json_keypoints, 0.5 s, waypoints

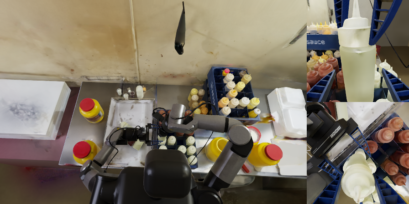R 332 -42 356, 12 17 -98, 76 -65 -2, 55. L 332 -30 282, 3 -100 2, -100 -3 1, 85. Camera 4 28 1359, 47 0 -88, 4 -100 2
{"right": {"points": [318.0, -62.4, 473.4, 303.8, -17.8, 356.6, 361.2, -66.7, 355.3]}, "left": {"points": [328.0, 90.0, 279.2, 279.7, -31.6, 282.5, 384.5, -28.1, 281.2]}}

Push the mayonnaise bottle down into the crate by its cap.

{"right": {"points": [323.6, -171.8, 478.0, 326.0, -140.3, 360.9, 352.7, -163.1, 360.6]}, "left": {"points": [356.8, 165.6, 316.0, 310.5, 49.4, 277.2, 405.8, 71.0, 240.0]}}
